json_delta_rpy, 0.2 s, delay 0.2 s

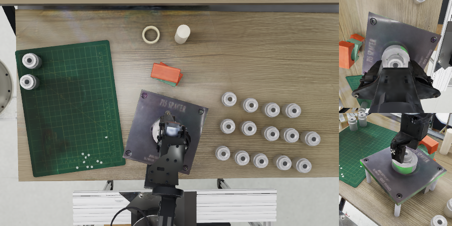R 233 -27 133, 1 0 -100, -100 1 -1, 47. Camera 311 2 866, -5 -5 -100, -1 -100 5

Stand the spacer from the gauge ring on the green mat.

{"arm": {"position": {"x": 0.2, "y": 0.1, "z": 2.9}, "rotation": {"roll": -0.1, "pitch": -0.6, "yaw": 0.0}, "grip": 0.00}}
